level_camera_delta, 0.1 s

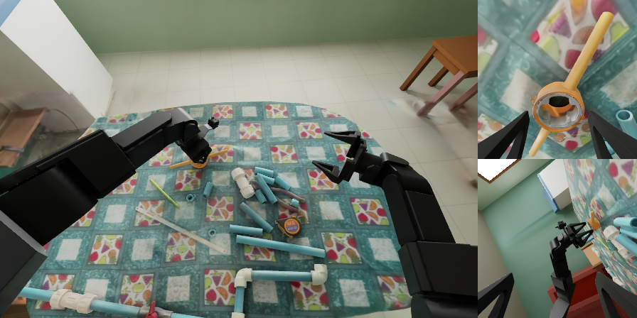R 213 490 314, -88 7 47, -19 85 -49, 88. L -156 603 371, 3 100 3, 68 0 -73, 63. Base. Camera 654, -2 86 50, 100 3 0

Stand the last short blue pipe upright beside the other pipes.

R500500500500500500501 L500500500500500500501 B500500500
